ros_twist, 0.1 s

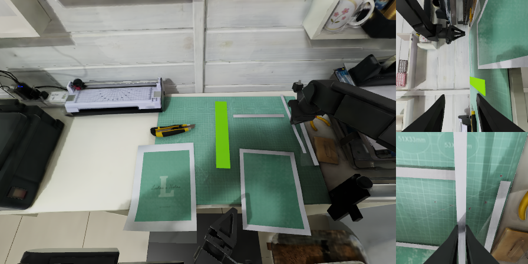R 572 -329 57, 0 1 -100, 6 -100 -1, 9. L 256 -63 86, 84 -54 -3, -4 -1 -100, 42. Base. Camera 217 26 614, 49 0 -87, 0 -100 -1

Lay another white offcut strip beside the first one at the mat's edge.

right_twist: {linear: {x: 0.046, y: -0.138, z: -0.106}, angular: {x: -0.06, y: -0.06, z: -0.14}}
right_gripper: {position: 0.004}
left_twist: {linear: {x: -0.017, y: -0.006, z: -0.206}, angular: {x: 0.04, y: 0.03, z: 0.04}}
left_gripper: {position: 0.043}
cmd_vel: {linear: {x: 0.000, y: 0.000}, angular: {z: -0.01}}
